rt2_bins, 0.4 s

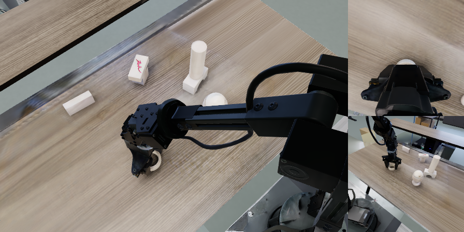R 267 105 16, 0 0 -100, 40 -92 0, 42. Camera 95 192 554, 35 -30 -89, -66 -75 0

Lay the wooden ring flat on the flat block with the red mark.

0 128 128 148 128 125 128 255
